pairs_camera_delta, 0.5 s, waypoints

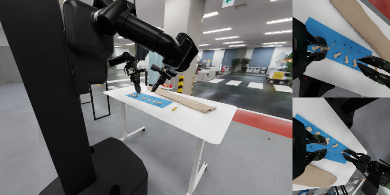R 55 -62 952, -48 59 65, 25 -62 74, 18. L -70 -53 1059, 30 92 25, -29 34 -89, 15. Camera 361, 0 -94 -33

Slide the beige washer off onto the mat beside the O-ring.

R: grip=+2 | L: position x=+4 y=+33 z=-5 rotation rx=+1.0 ry=-25.8 rz=+10.6 grip=-15
